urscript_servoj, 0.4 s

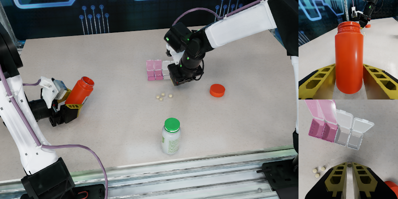R joints 37 114 74 -27 10 18, 375 -60 28, 41 9 -91, 28 -96 3, 9. L joints 29 108 40 -17 76 94, 305 285 52, 47 -84 -26, -88 -44 -16, 52. Camera -294 136 620, 71 -9 -70, -14 -99 -1
servoj([0.6383, 1.9908, 1.2965, -0.4736, 0.1819, 0.3170]) # right
rq_move(230) # right
servoj([0.4985, 1.8782, 0.7017, -0.2918, 1.3196, 1.6352]) # left
rq_move(113) # left

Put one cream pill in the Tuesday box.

servoj([0.6066, 2.0163, 1.2981, -0.2217, 0.2535, 0.3234]) # right
rq_move(246) # right
rq_move(157) # left
